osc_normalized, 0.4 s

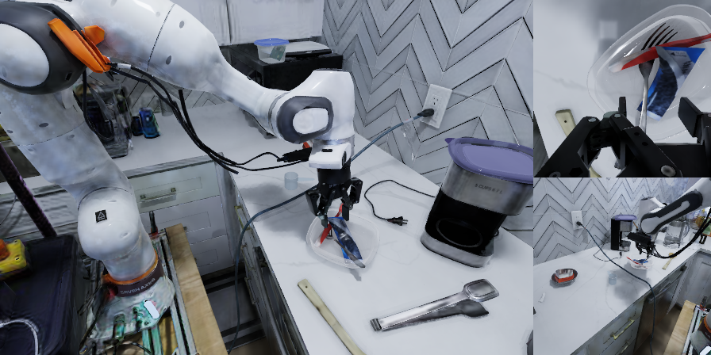R 472 -193 89, -1 -20 -98, 99 -11 1, 57. Camera 125 -547 544, 35 75 -56, 89 -45 -4

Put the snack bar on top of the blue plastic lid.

[0.103, 0.084, -0.003, -0.054, 0.003, -0.036, -0.28]
